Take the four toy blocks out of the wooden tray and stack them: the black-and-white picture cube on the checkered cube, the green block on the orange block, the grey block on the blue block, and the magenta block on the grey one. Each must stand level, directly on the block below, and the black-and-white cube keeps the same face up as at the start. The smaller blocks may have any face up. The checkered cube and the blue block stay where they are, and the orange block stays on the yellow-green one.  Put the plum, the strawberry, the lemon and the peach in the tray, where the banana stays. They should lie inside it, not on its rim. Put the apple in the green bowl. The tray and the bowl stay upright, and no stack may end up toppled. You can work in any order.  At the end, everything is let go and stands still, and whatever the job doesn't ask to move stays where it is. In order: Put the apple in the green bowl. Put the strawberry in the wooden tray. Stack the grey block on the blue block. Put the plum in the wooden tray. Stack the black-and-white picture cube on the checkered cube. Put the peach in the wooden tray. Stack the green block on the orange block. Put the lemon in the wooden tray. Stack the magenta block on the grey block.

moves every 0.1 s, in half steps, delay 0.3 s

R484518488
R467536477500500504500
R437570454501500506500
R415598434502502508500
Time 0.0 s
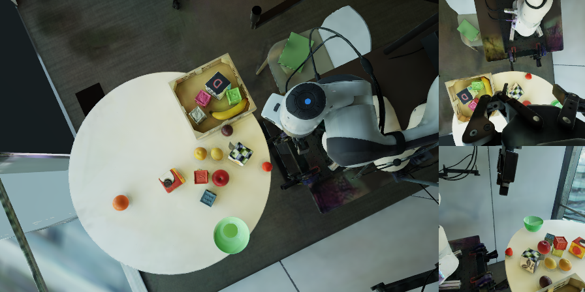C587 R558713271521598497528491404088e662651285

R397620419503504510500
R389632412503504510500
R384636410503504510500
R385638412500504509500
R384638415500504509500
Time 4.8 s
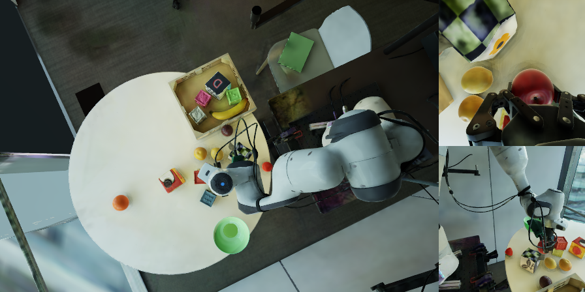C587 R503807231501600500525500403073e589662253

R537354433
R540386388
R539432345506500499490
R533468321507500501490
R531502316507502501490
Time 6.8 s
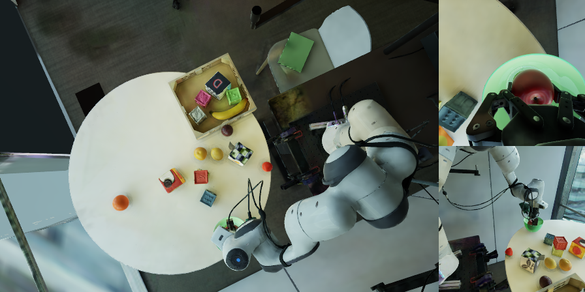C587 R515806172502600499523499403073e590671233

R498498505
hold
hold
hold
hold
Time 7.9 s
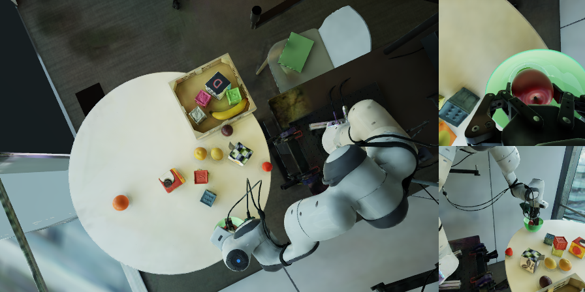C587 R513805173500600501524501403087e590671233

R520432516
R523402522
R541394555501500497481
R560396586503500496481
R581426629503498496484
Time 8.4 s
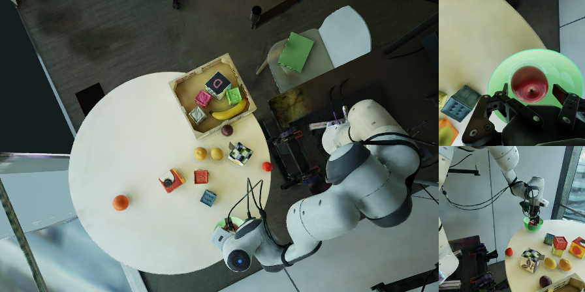C587 R513799173499600500524500403088e593667236

R598452656503496496493
R608478676502494495500
R612494678501492497500
R614506679499492498500
R616510678498492501500
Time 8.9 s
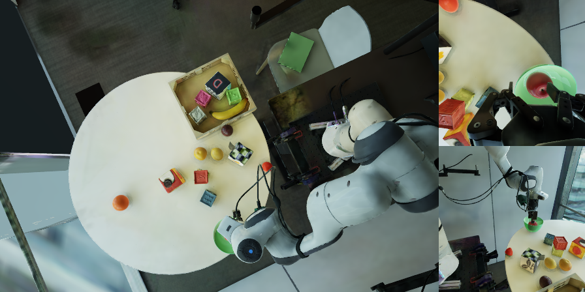C587 R523786192500600501522501402069e605655248

R617518676496492502500
R616522674496492502500
R606534659496494502500
R594546642496494502500
R567552600495494503500
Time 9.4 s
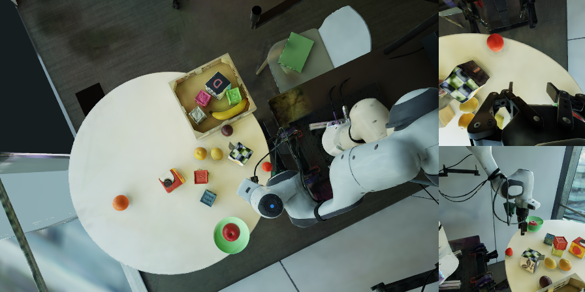C587 R542791224501600502524502403069e618648262

R543554563496494502500
R519536531497494504500
R502520512
R494510506
R489506506
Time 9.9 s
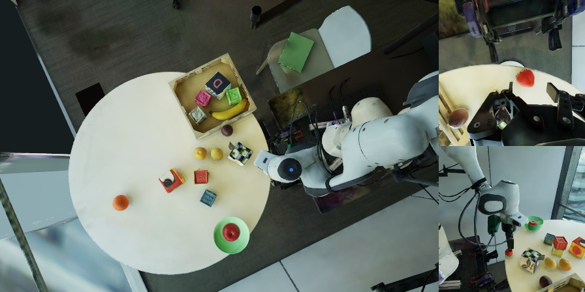C587 R555800243501600500524500403069e625646269

R489504506
R491504505
R493502504
R493502504
R494500501
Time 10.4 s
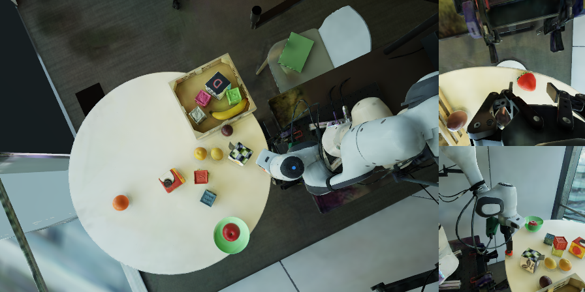C587 R555801243500600500526500403069e624646269

R496500500
hold
hold
hold
hold
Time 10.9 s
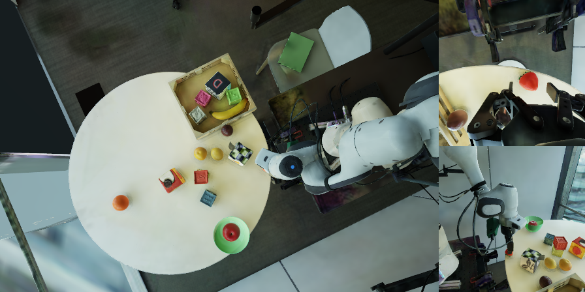C587 R554801244499600500527501404069e622647268

hold
R497516495
R493534490
R493548490
R494556489
R497552490
R499546489
R499534489
R499526489
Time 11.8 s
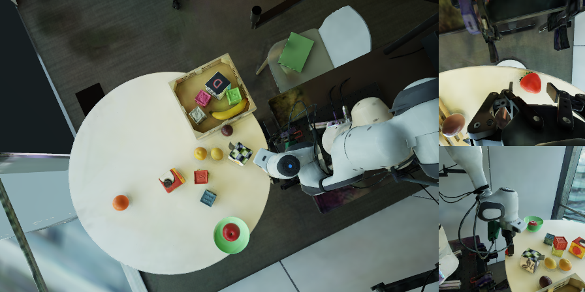C587 R553807244499600500526500403069e616648264

R499516489
R501508488
R504504491
R507500492
R507500492500500500460
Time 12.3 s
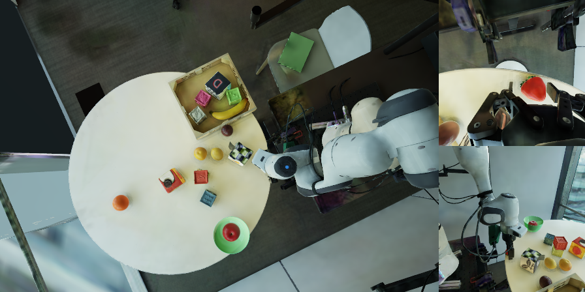C587 R553812244500600501526501403069e609650260

R507500492500500500460
R508500494500500500460
R511500494500500500460
R520482499500500500460
R530464502500500500460
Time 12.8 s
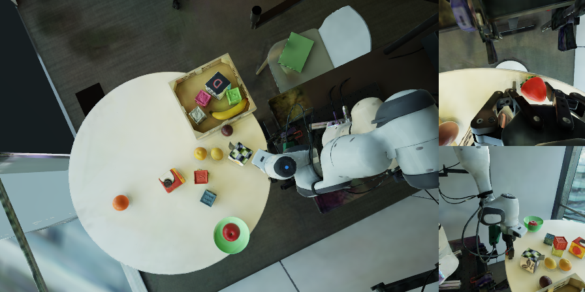C587 R553812244500600501526501404048e609650260

R527424504500502500460
R522386504
R499360523497512499490
R478350544496518502490
R442364579496530502490
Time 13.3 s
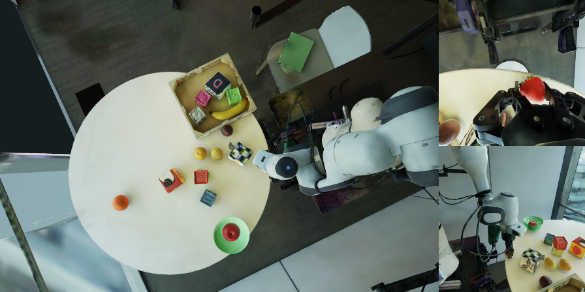C587 R554808245501600502527502404047e615649264

R413382604498538501490
R391412622502544499490
R377434630504546498490
R375458635504548495490
R373474636505548493490
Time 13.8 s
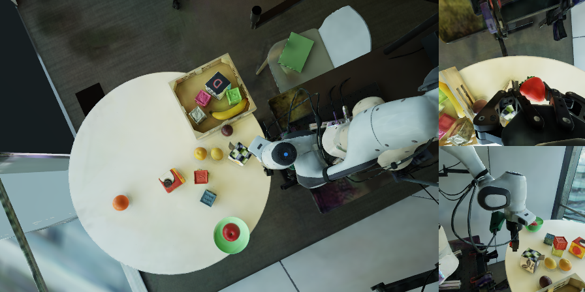C587 R542785256499600498510498400047e630646276

R372490634504550491490
R370498633502552492490
R369504632502552492490
R367506633502550492490
R365508634502550492490
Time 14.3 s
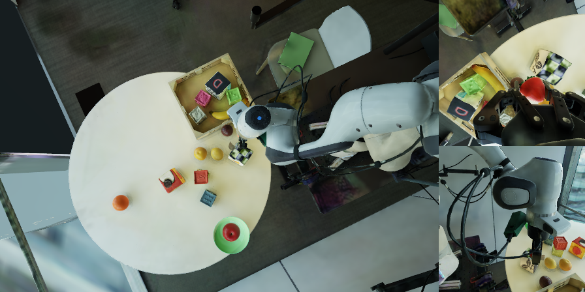C587 R519778282497600499480498402047e620647275

R362512633502550492490
R362520633500550491490
R362528633500552491490
R363544630500552491490
R362558628501550493490
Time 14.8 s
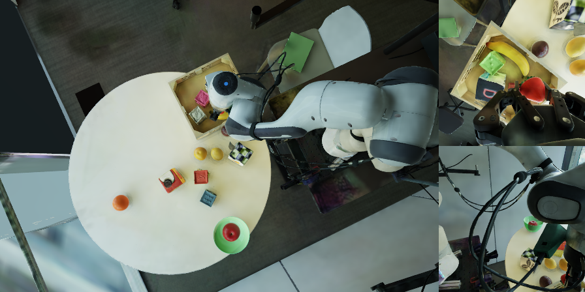C587 R499777305497600500454498411047e600654273

R377582609501544493490
R388602592499538494490
R418626555499526494490
R444640530497518495490
R468624508497512495490
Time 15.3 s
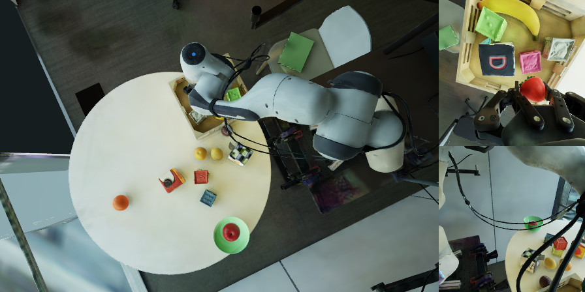C587 R476787331498600501429500430047e575672276

R479600500497508499490
R481558499498506501490
R483524498499506503490
R483500498497506504490
R485492497497506504490
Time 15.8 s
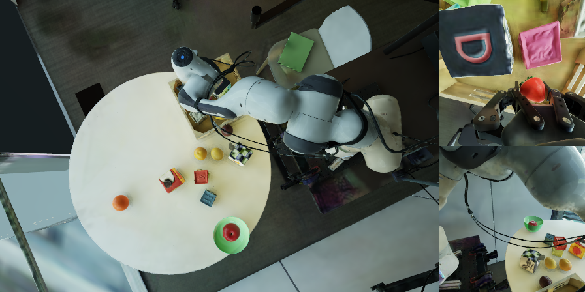C587 R471809334502600501425502434047e564688280

R487492498497506504490
R492496498496506502490
R494498497
R498500496
R500500496
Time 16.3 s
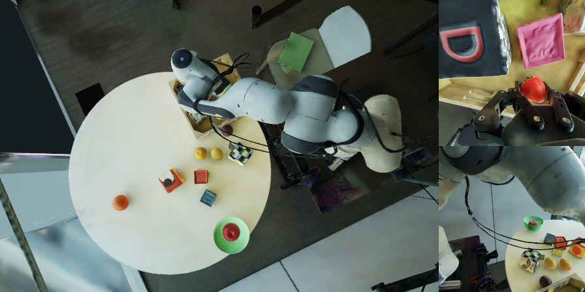C587 R470810335501600501425501434047e563690280

hold
hold
hold
hold
hold
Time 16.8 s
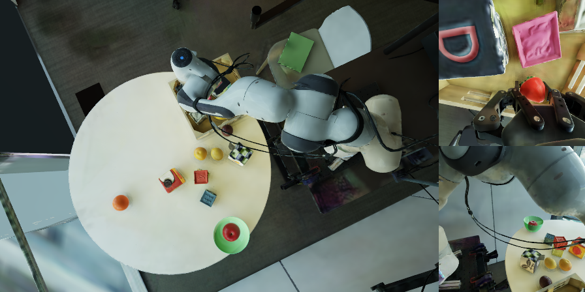C587 R469810334500600500423500436047e563690281

R503502501500500500526
R503506501500500500526
R503504501500500500526
R503504501499500498519
R510486497501498497511
R516468491
R521438480502484499507
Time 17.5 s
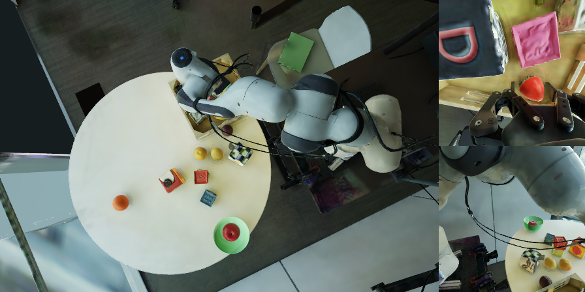C587 R469810334500600500423500436067e563689281

R527408470502470499507
R534404450501438497506
R544410433503414496500
R547434423503396496500
R548458415503388496500
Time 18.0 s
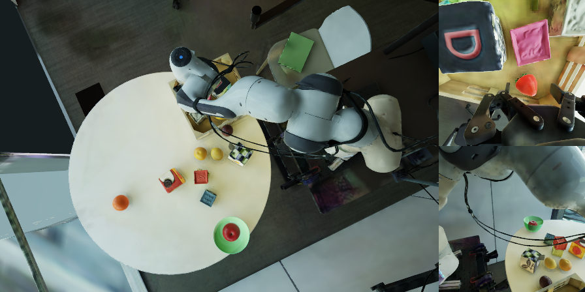C587 R468801331499600500431499428080e565685280

R545478415503382496500
R542490418504380498500
R538496423503380501500
R534498427504378503500
R530504434504384503500
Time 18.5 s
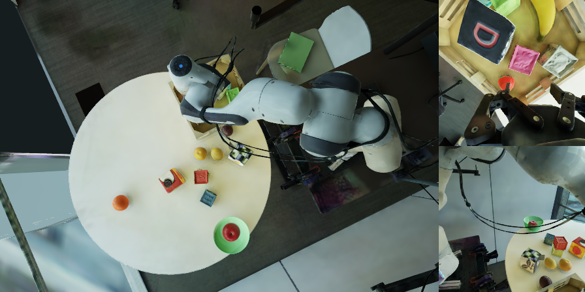C587 R472793316501600499490499401080e572675278

R529512439504390503500
R526526456505416504500
R524540473505440504500
R520532491505464504500
R517520502504478503500
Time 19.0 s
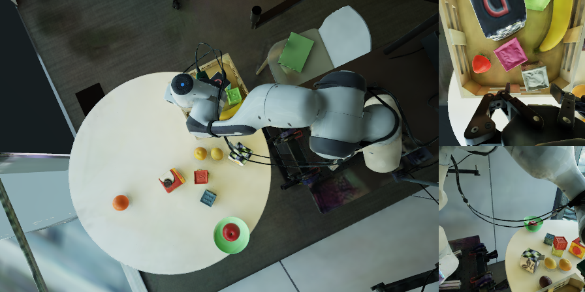C587 R474794303502600498549498413080e575672277

R509508509504486503500
R506504511505488504500
R505504509505490504500
R506504506505492504500
R506502503504494503500
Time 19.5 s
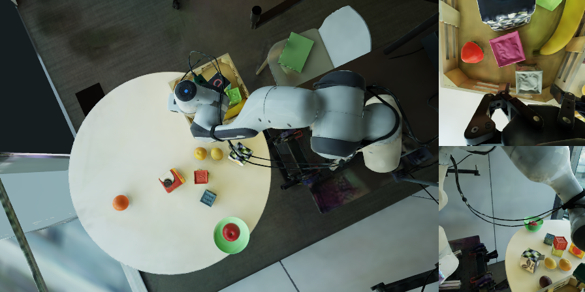C587 R476798300502600498563497423080e575672277

R507500501
R505496502
R504494500
R503494501
R502496499
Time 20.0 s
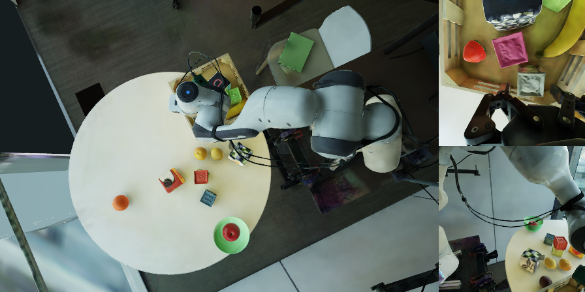C587 R476799301500600500566500425080e575672277

hold
hold
hold
hold
R496518502
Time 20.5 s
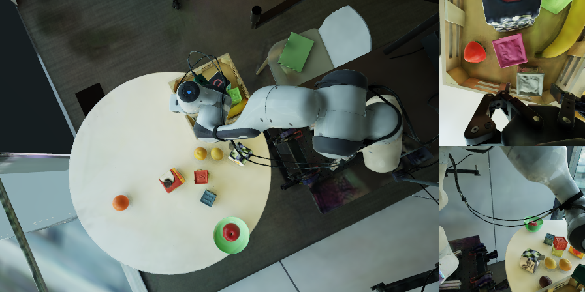C587 R477799301500600500566500425080e575671277

R494534501
R494544501
R492548502
R490546503
R488538504
R488528502
R488518502
R489514501
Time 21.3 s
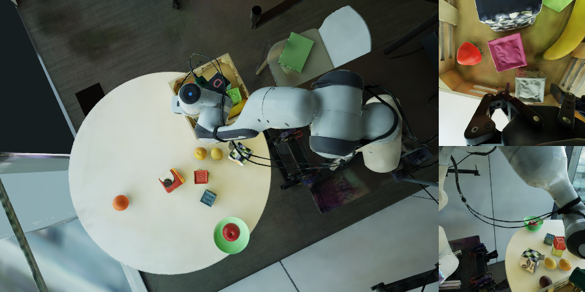C587 R478803301500600500566500425080e574673278

R492512502
R492512502500500500460
R494512501500500500460
R494512501500500500460
R496512500500500500460
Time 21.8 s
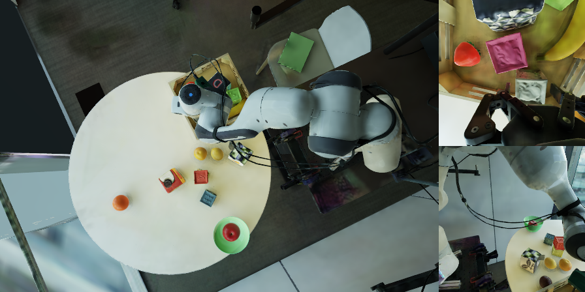C587 R478805301500600500566500425078e573674278

R506494499500500500460
R517476498500500500460
R519432497500500500460
R516388496500500500460
R517358473500496500460
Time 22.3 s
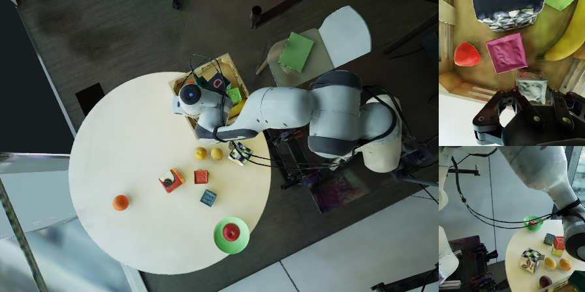C587 R478805301500600500566500425049e574673278

R522346452501496497490
R526362404500492496490
R526384366500488496490
R523416331500486496490
R521440314502484495490
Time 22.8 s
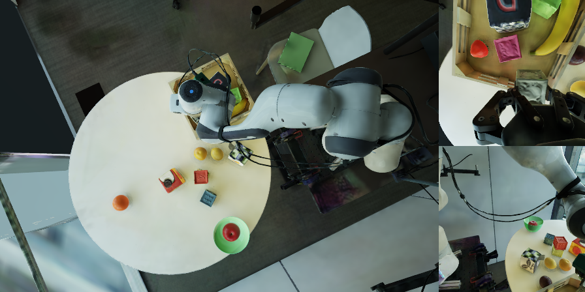C587 R478786297498600500569502427049e582665276

R527460309502482495490
R531472309502482495490
R535482311502482495490
R537486315502484495490
R535496316502484495490
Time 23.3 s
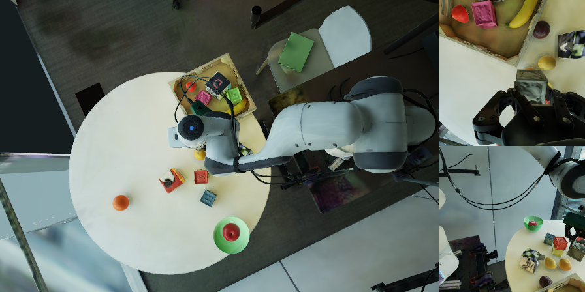C587 R481770261498600499579501438049e592658267

R532506315504484495490
R526532329504486495490
R518556343504486495490
R502594390503492496490
R486624432
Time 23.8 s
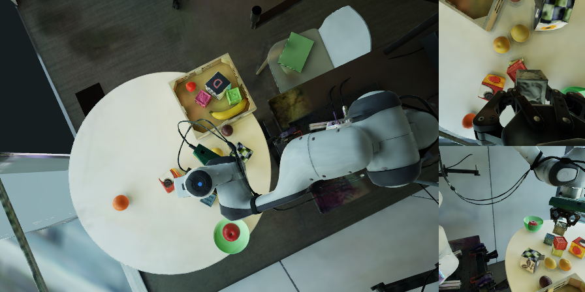C587 R488770224498600499587501450049e593658259

R477624469
R475612491
R475574495
R478538496
R478514496
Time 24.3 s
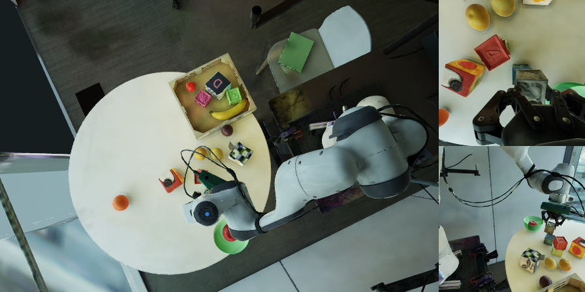C587 R492787210500600500589499455049e588663253

R478502496
R478502496
R480504497
R483506498
R490510498
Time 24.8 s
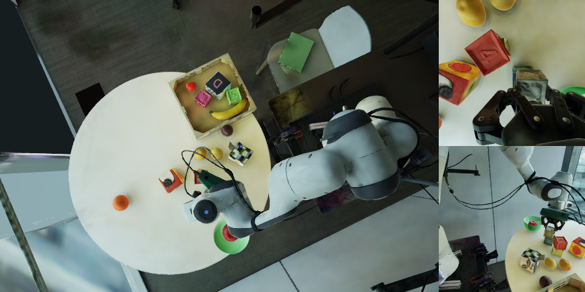C587 R491791210500600499589500455049e585666252

R496508497
R501506497
hold
R503496501
R504494503
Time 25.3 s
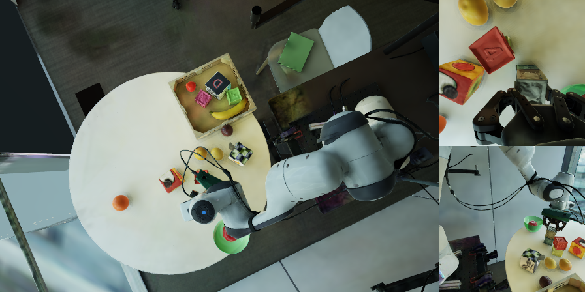C587 R488793210500600500588500453049e583667252

R505496504
R505496504
R505498502
R504496503
R503496501
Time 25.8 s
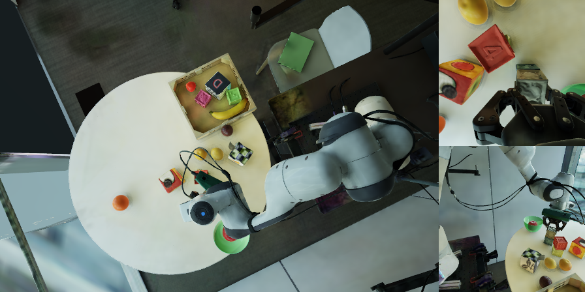C587 R488792210500600500588500453049e583667251

R503496501
R503496501
R503496501
R503496501
R503496501
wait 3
R503502501
R503502501
R503506501
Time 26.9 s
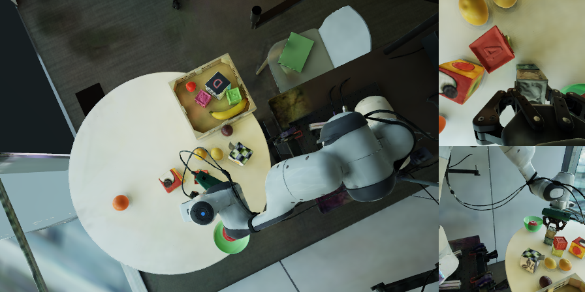C587 R488792210500600500588500453049e583667251

R502510499
R502508499500498500535
R499508498500498500535
R498506496500498500535
R496504497498500501528
R504486500498498501519
R514468504498498501510
R520434521498494501495
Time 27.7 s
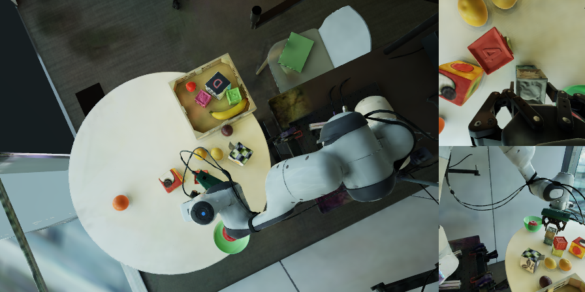C587 R489792210500600501588500453074e584666251

R525406539500488500493
R531404579500474500493
R535414613499460498500
R541448644497450499500
R544476658497442499500
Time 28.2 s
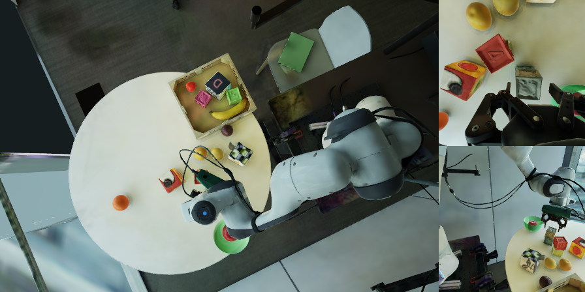C587 R491782214500600501591501458078e589662255

R550502661497440499500
R551518659496438500500
R550530657494438501500
R549536655493438504500
R547548652491440505500
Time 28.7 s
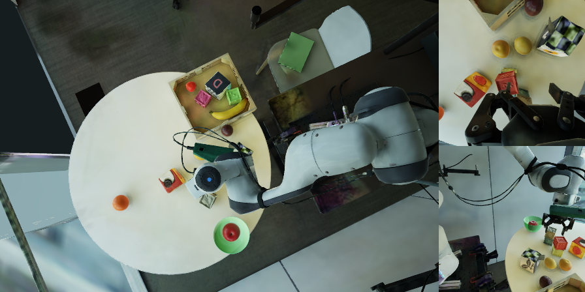C587 R497777244502600503600498491077e598655264

R545558648492440506500
R538576630492448506500
R530594611494454506500
R515594571494468506500
R500592538494480506500
